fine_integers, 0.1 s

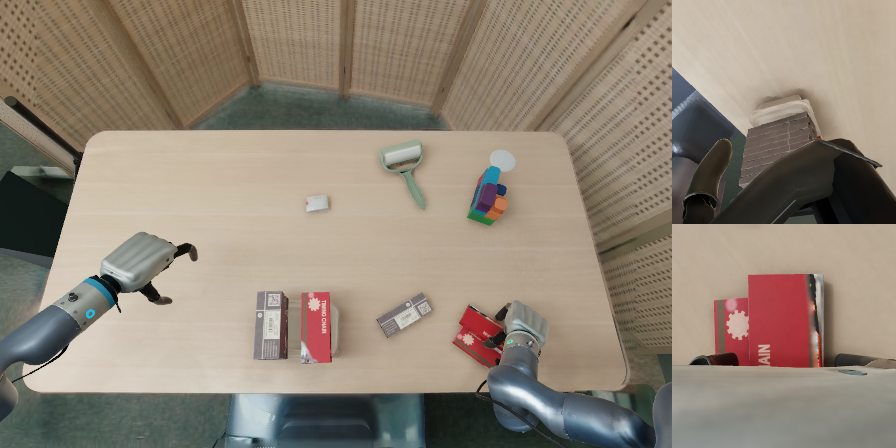R 300 -381 28, -1 44 -90, 76 -58 -30, 74, tips -22 84 127, -37 144 137, -41 83 88, -49 72 69, -62 80 53. L 370 276 211, -19 -43 -88, 92 -39 0, 77, tips 17 76 131, 31 140 140, 31 77 82, 45 70 68, 61 81 61. Camera 223 -27 897, 36 1 -93, 2 -100 0
29968,-38122,2808,-24635,-11317,-2485,7351,-2162,8361,12736,-3651,14400,13737,-4072,8313,8766,-4909,7241,6854,-6218,8024,5290,36997,27620,21139,23434,15557,-5906,7747,1737,7594,13149,3065,13998,14030,3087,7700,8202,4501,6950,6824,6098,8065,6055

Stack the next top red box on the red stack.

29881,-37907,2189,-24616,-11324,-2441,3062,-1988,9000,12268,-3667,13514,13761,-4071,8312,8764,-4905,7241,6847,-6216,8025,5285,36989,27594,21138,23443,15567,-5894,8183,1727,7679,13095,3066,13992,14031,3087,7700,8199,4500,6951,6823,6098,8065,6054
